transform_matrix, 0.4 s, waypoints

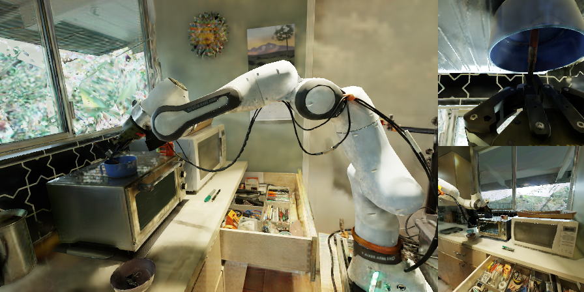R 835 192 327, 75 19 -64, -23 97 1, 7. Camera 193 758 508, 37 -90 -22, -93 -37 -5
matrix: -0.625 -0.232 0.745 0.835 -0.139 0.973 0.186 0.192 -0.768 0.012 -0.640 0.327; gripper: 0.007

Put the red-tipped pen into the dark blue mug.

matrix: -0.640 -0.223 0.735 0.818 -0.143 0.975 0.172 0.189 -0.755 0.004 -0.656 0.330; gripper: 0.000
